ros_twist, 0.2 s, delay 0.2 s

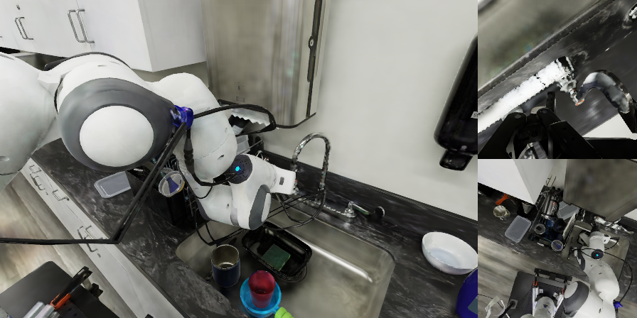R 735 -232 231, 78 -4 -62, 43 76 49, 67. Camera 75 -471 742, 73 46 -51, 52 -85 -4

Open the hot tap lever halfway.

twist: {linear: {x: 0.000, y: 0.000, z: 0.000}, angular: {x: -0.01, y: 0.00, z: 0.00}}
gripper: {position: 0.068}
